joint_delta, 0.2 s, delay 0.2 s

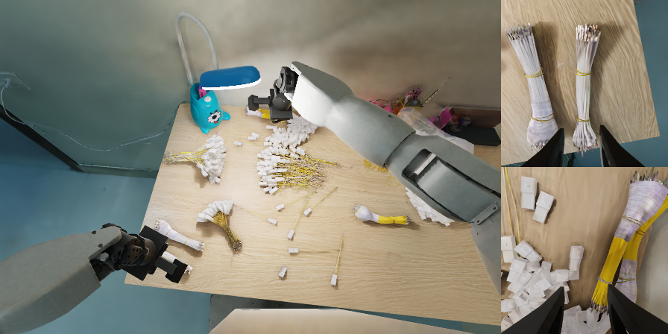R joints -52 -19 65 62 22 -31 63, 711 -23 72, 19 15 -97, 98 6 20, 36. L joints -23 76 -24 -133 -35 24 61, 251 301 87, 7 -3 -100, -90 44 -7, 29. Torso joints -228. Base. Head 0 63. Camera 161 58 762, 45 0 -89, 0 -100 0

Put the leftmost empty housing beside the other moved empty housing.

R548516414462458437400501 L500500500500500500500501
